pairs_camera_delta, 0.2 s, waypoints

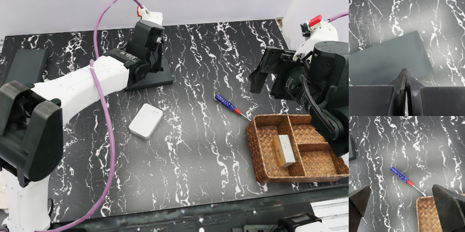R 233 -93 573, -7 -56 83, 99 8 14, 90. L -64 -175 754, 11 -44 89, 99 10 -7, 0. Camera 708, 6 -46 -89

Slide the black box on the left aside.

L: position x=+24 y=-17 z=+14 rotation rx=-0.5 ry=-1.2 rz=+2.0
